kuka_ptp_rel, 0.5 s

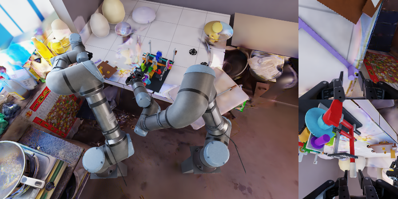R joints -24 -120 -120 27 44 -162, 551 117 175, 89 23 -39, -30 95 -12, 27. L joints -66 -136 -73 -52 102 126, 756 556 42, 6 26 -96, -98 20 -1, 36. Camera -122 18 1068, 47 0 -89, -4 -100 -2

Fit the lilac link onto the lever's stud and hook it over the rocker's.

R: GRIP(27.1)
L: PTP_REL {A1 0.15, A2 -0.82, A3 0.16, A4 0.62, A5 -0.06, A6 0.12}
L: GRIP(32.6)
